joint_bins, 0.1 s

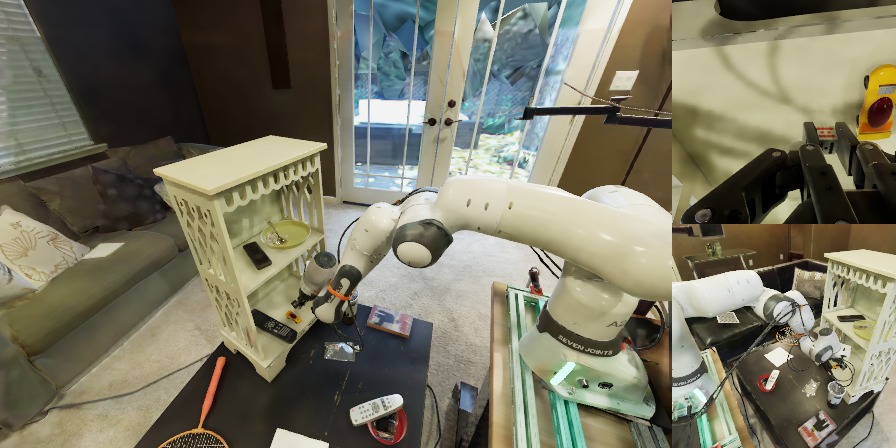R joints 1 85 -9 -69 1 182 17, 754 -68 129, 44 -11 -89, 26 97 1, 16. Camera 255 544 967, 40 -76 -52, -89 -44 -4

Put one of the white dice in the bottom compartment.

128 131 128 133 128 126 128 0
